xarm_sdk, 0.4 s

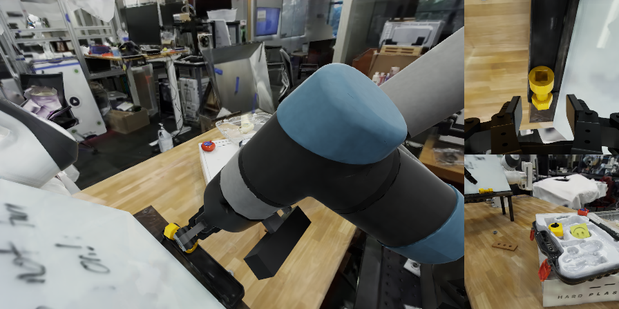R 454 271 277, 61 -2 -79, 12 99 7, 39. Camera 265 450 559, 48 -72 -50, -85 -53 -4
arm.set_servo_cartesian([454.3, 271.4, 276.9, 175.2, 37.6, 170.0])
arm.set_gripper_position(394)

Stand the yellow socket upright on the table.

arm.set_servo_cartesian([457.7, 270.6, 272.6, 175.2, 37.7, 169.9])
arm.set_gripper_position(393)
